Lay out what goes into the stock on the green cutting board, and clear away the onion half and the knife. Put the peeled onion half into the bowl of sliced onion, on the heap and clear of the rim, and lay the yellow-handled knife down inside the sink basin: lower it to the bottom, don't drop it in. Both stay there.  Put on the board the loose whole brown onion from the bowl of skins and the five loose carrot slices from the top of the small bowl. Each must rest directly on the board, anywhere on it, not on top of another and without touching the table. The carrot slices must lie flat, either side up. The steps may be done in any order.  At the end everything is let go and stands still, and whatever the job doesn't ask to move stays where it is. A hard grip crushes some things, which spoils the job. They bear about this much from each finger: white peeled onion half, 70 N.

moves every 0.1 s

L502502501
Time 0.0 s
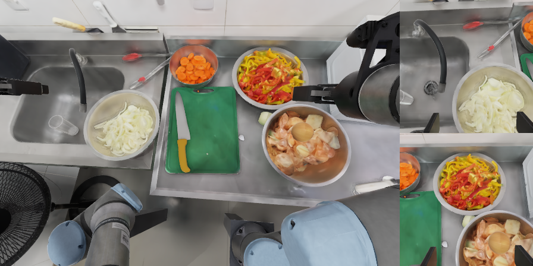C571 R562597306504586550600499493087 L390601317503588547600501492088

L507508504498500498500
L517517509496499496500
L528529514493498493500
L542541518490498491500
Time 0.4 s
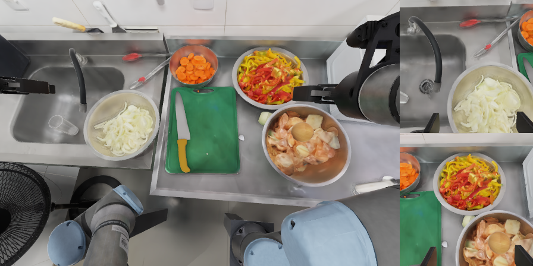C571 R562597306504586550600499493087 L394605319505589544600498493088

L556553520487497490500
L571564519484496490500
L584574515481496491500
L596582509479495493500
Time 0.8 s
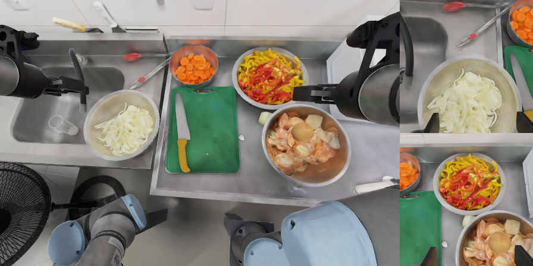C571 R562597306504586550600499493087 L409619324512593533599488497088

L577565504484496496500
L583569496483496498500
L589572487483495501500
L598580476483495503500
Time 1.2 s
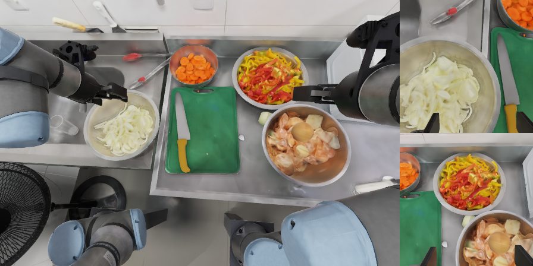C571 R562597306504586550600499493087 L427634324514597521599485501088

L579564478487496503500
L580566469487496505500
L578566462488496506500
L578568454489496508500
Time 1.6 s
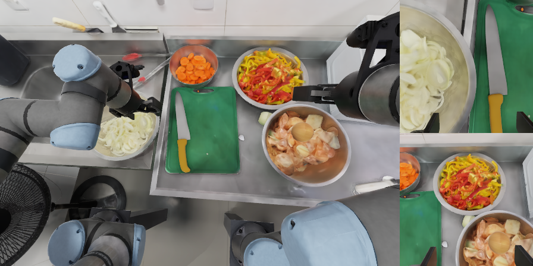C571 R562597306504586550600499493087 L450652317510599509599489507088

L575567450490496509500
L566561449492496509500
L553551455494497508500
L538538464496498506500
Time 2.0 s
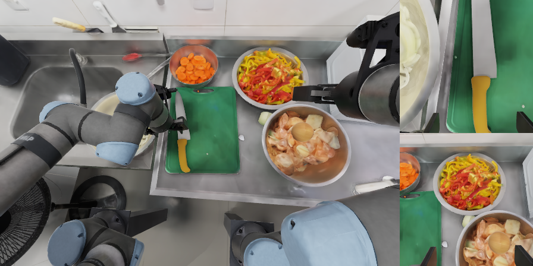C571 R562597306504586550600499493087 L467667306503600502599497511088

L524524476498498504500
L513514486499499503500
L506507492
L503504496
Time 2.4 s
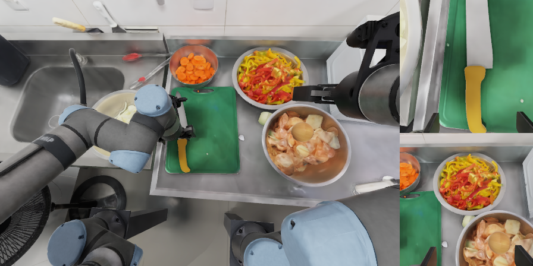C571 R562597306504586550600499493087 L471671302500600500599500512088

L501502498
hold
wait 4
L501508501
L501527503
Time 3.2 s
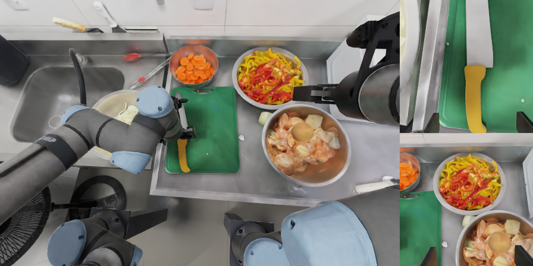C571 R562597306504586550600499493087 L471672301500600500599500512088

L502551504
L501571502
L500578500
L499569497
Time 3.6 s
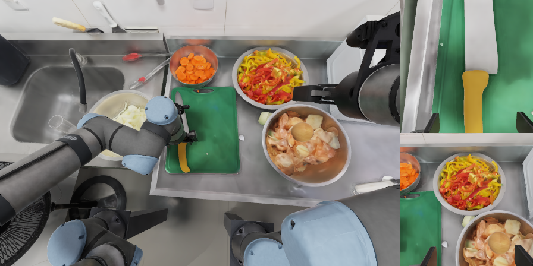C571 R562597306504586550600499493087 L472687302500600500599500512088

L498549497
L499530497
L499516498
L500507499
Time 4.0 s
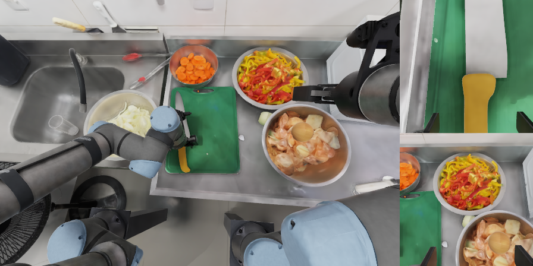C571 R562597306504586550600499493087 L471696301500600500599500512088

L500503500
hold
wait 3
L500504499
L500513498
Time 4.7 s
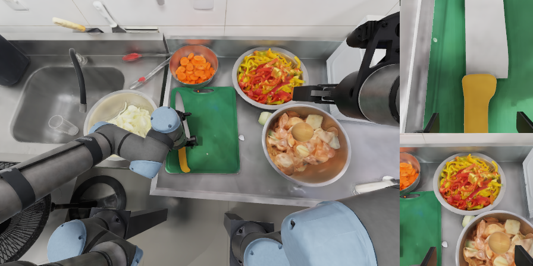C571 R562597306504586550600499493087 L471697301500600500599500512088

L500517498
L500515498
L500511498
L500506499
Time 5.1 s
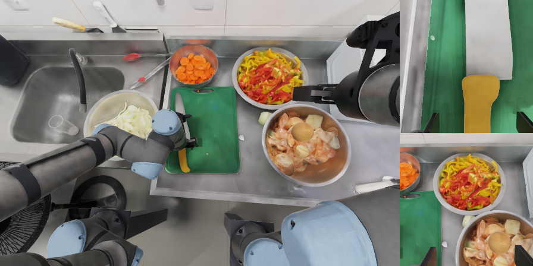C571 R562597306504586550600499493087 L471701301500600500599500512088

L500503499
hold
hold
hold
hold
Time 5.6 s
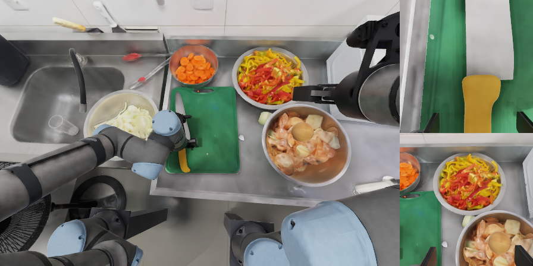C571 R562597306504586550600499493087 L471701301500600500599500512088

L500500500500499500460
L500500500500499500460
L500500500500499500460
hold
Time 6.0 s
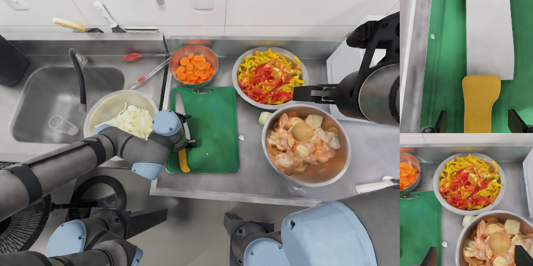C571 R562597306504586550600499493087 L471701301500600500599500513066

L500500500500500500460
L500500500500500500460
L500500500500500500460
L500500500500500500460
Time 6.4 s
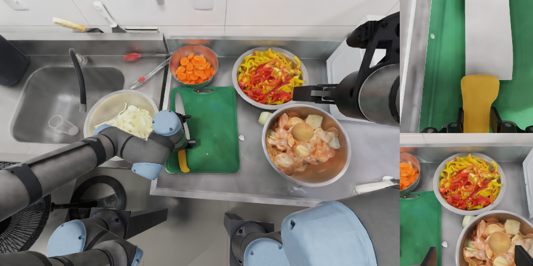C571 R562597306504586550600499493087 L471701301500600500599500513034

L500500500500500500467
L500500500500500500468
L500500500500500500468
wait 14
L502494500500499500490
L508481497500495500490
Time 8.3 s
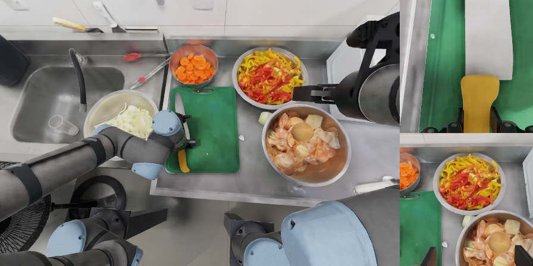C571 R562597306504586550600499493087 L471701300500600500599500513033

L515461493500490500490
L523437488500484499490
L527417480500480499490
L527404471500477500490
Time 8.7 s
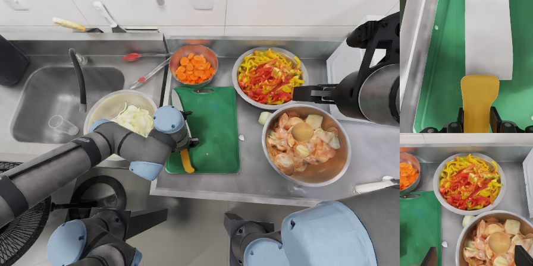C571 R562597306504586550600499493087 L476689298500600500597500524033

L524400465500476500490
L519407462501478500490
L512425467501482500490
L507449477501488500490
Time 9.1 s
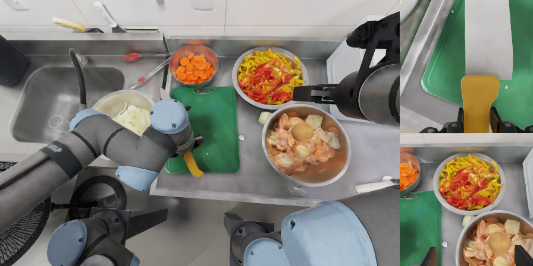C571 R562597306504586550600499493087 L481667290500600500591500542033

L503469486501493500490
L501483493500496500490
L501491497
L500495499
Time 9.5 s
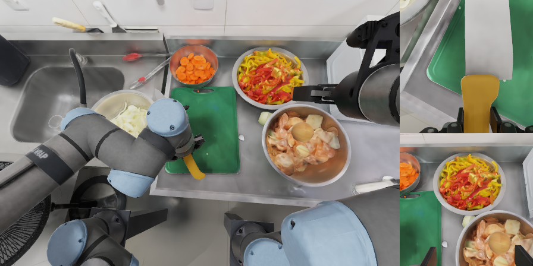C571 R562597306504586550600499493087 L482662287500600500589500546033

L501497500
L501498501
hold
hold
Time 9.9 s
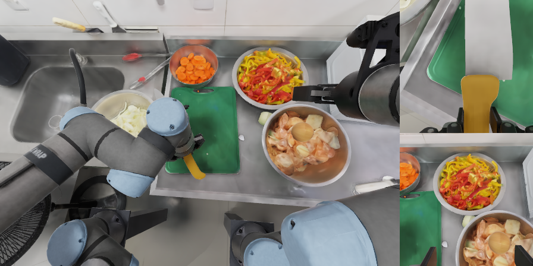C571 R562597306504586550600499493087 L482661287500600500589500546033

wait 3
L499500502
L497498509500496500490
L494495520500490500490
L490491534500482500490
L484488549500474500490
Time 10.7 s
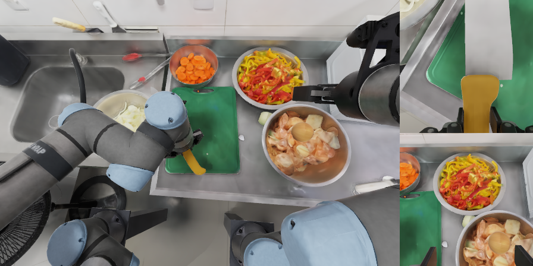C571 R562597306504586550600499493087 L481660291500600500585500552033

L478484563500466500490
L469481577500459500490
L460478589500452500490
L448476598500446500490
